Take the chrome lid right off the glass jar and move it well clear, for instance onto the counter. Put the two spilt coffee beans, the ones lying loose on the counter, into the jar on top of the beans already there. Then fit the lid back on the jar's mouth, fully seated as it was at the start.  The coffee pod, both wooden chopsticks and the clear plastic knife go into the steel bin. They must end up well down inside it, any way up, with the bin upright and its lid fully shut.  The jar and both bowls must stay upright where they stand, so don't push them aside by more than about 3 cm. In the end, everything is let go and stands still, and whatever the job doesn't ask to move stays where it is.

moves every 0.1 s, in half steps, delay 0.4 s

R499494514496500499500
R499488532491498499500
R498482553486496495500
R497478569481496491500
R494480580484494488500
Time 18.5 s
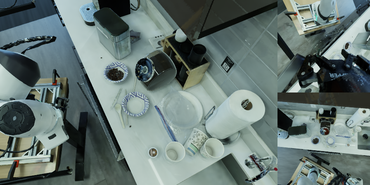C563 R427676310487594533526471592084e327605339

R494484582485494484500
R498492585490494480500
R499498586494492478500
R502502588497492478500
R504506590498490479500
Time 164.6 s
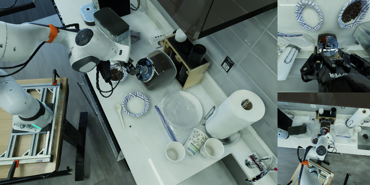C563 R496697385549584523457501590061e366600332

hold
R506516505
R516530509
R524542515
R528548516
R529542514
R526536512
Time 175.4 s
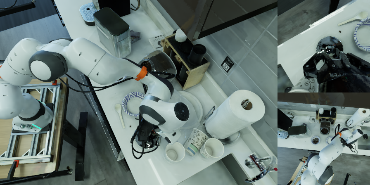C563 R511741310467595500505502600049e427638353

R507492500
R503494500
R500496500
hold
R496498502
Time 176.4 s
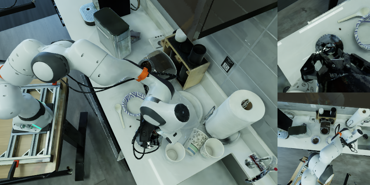C563 R513743311469595501505500600061e428639353

R496498502
R496498502
R496498502
R496498502
R496498502
R496498502
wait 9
R500480497
R500460497
R493434500498494499468
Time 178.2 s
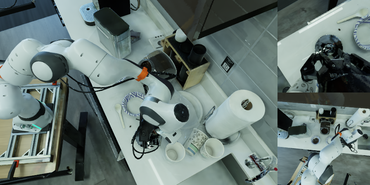C563 R512743311469595502505500600061e427638353

R482414501500488497468
R459422509499474494471
R437440518500462490481
R426466523501454486490
R421484527503450482500
R417498529504448481500
R418504527507448480500
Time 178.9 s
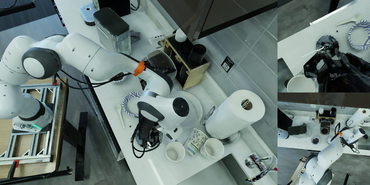C563 R511731312474597500495499600029e421630354

R424510526507448480500
R434512523507452480500
R449508515506462485500
R462506512504468488500
R472504507503472490500
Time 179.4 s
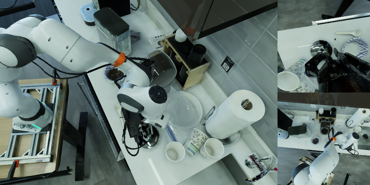C563 R500732319486599497464498593028e407616355

R482504504501476488500
R489502502500480490500
R493500500500482490500
R494500498499484492500
R495500496499484492500
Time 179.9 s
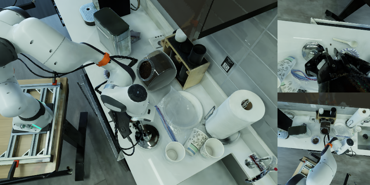C563 R492735323494600499445497583028e397609352

R497500498500484493500
R500496493499488494500
R504492491499494494500
R509490487
R512488487
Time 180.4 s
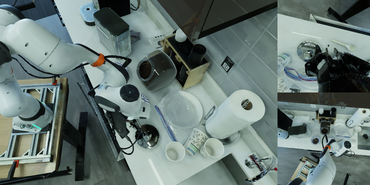C563 R489738325497600500437498577028e395607350

R512488487
R512490487
R509492487
R507494488
R505496489
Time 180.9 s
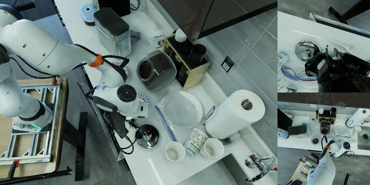C563 R488738326499600501435498576028e393607349

R503498492
R504498495
hold
hold
hold
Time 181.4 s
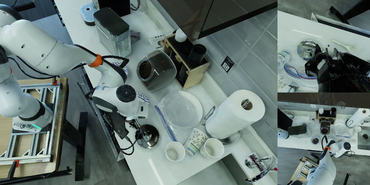C563 R489737324500600500435500576028e393607349

hold
hold
hold
R499520502
R499538502
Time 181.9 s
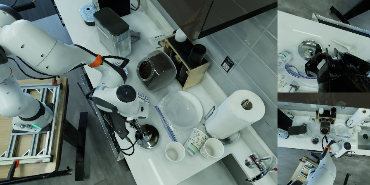C563 R490737324500600500435500576028e394607349

R499552502
R502560501
R504556501
R504550501
R504542501
R506536502
R506526502
R506524502
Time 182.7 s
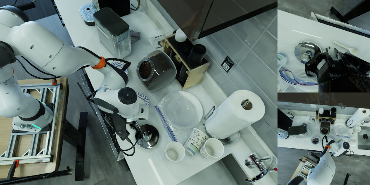C563 R489744324498600499434500575028e397609351

R506524502
R506522502
R506522502
R506522502
R508520503
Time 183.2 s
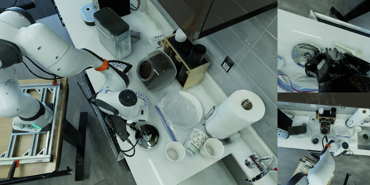C563 R489748324498600499434500575028e400611352

R506516502
R506514502
R506512502
R506512502
R506512502
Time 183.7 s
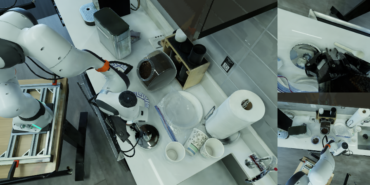C563 R489749324498600499434500575028e401612352

R503512502
R502512501
R499512502
R499512502
R497512500
R497512500
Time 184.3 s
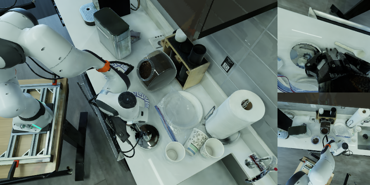C563 R490749324500600501435500576028e401612352

R497512500
R497508500
R497504500
R497504500
R497504500
R497504500
R497504500
R497504500499500502472
R497504500499500502472
R496504502498498503476
R490500503498498503485e496498502
R500500500500500500495
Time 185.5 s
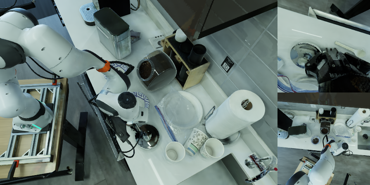C563 R490749324501600500435500576025e401612352

R500500500500500500495
R500500500500500500495
hold
R500486500
R497472500
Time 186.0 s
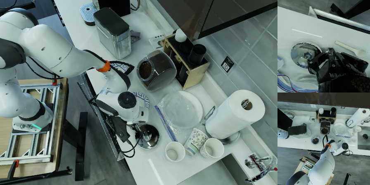C563 R490749324501600500435500576006e401611352

R496452502499500502495
R494432501
R492422501
R485420504501502506495
R481434506501502506495
R479452505501502506495
R479466505501502506495
R478474503500504507495
R476476502500504507495
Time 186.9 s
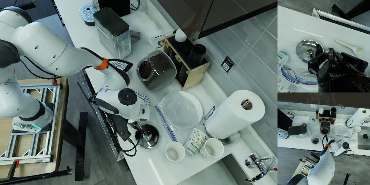C563 R492742323502600499434502575006e398610351

R479476502500504507495
R483476503
R489482502
R492488501
R494498501
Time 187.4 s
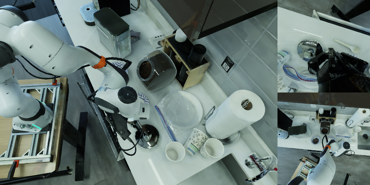C563 R491740324500600499434501575006e396608350

R497504500
R499506502
R500506500
R503504500
R504502498
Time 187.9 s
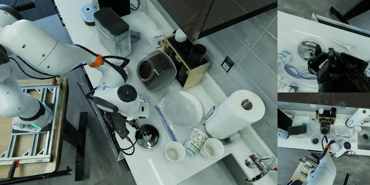C563 R489737324499600500435500576006e393607349

R505502496
R505502496
R505502496
R505502496
R508484513502502494495
R510466527504504491495
R513446549507506488495
R510430567511508485495
R507430575512508484495
R503436574512508484495
R500446572512508484495
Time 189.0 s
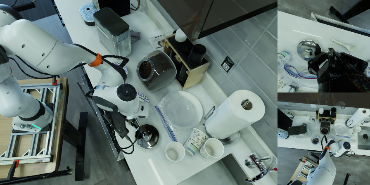C563 R490735327501600500436500577005e391606348

R500452572512508484495
R500456574512508484495
R503458577512508484495
R504460580512508484495
R505460578511508485495
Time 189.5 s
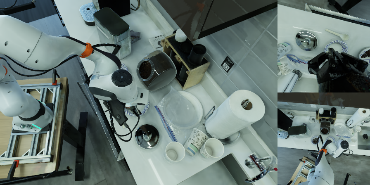C563 R493724339510599505440502580005e384603344

R505462578511508485495
R506462576511508485495
R506464576511508485495
R507464575511508485495
R507466575511508485495
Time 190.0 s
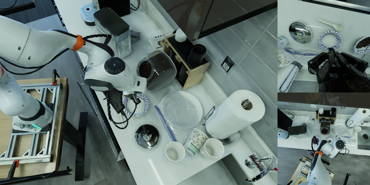C563 R496718353519598510445502583005e378601341

R507466575511508485495
R509468576511508485495
R510470574509508487495
R513472574508508486495
R515474575508508486495
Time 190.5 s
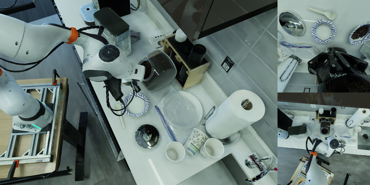C563 R498712367528595515449502586005e376600341

R519482573508508486495
R525492570508508489495
R532520555506506492495
R539542545504506495495
R536540529
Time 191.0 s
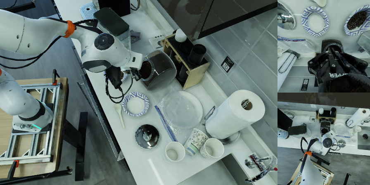C563 R501706381536591518454501589005e376600343

R539544521
R538542515
R535534513
R533532512
R532528511
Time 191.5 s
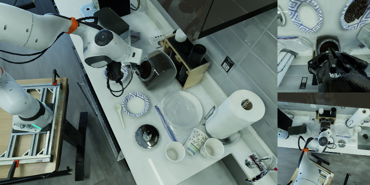C563 R504711389539590519458499591005e379602348

R529526508
R525522506
R524520505
R524520505
R522518504
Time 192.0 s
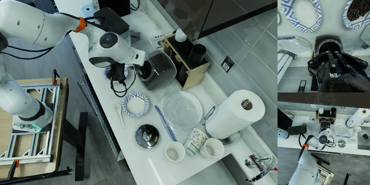C563 R507716391539590519458499591005e384604354

R522518504
R522518504
R519514504
R518510503
R516508502
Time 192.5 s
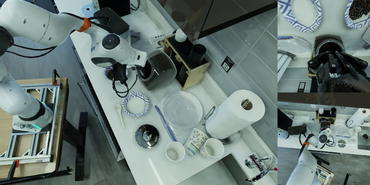C563 R509718392539590519458500591005e386605357

R513506502
R513506502500496497514
R512506501500498497513
R509504501500498497511
R504502501
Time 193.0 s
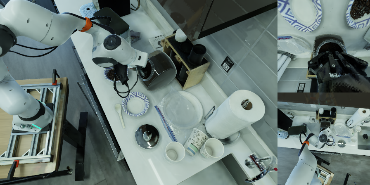C563 R510720392540590519458500591005e387606358

hold
hold
hold
hold
hold
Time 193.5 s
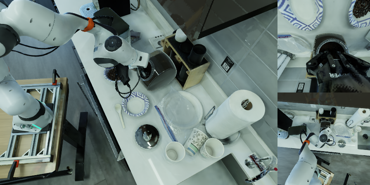C563 R511721392541589519456501590018e388606359

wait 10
R488482496
R479466492
R468448486
R457438481
R441434482
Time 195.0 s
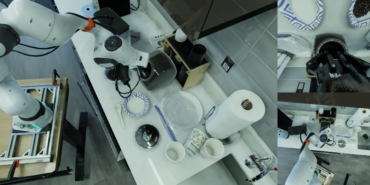C563 R512720392541589519456501590018e387606358

R430436484501502508500
R418458497502504511500
R410480508501504513500
R406504520498506513500
R406520528497506515500
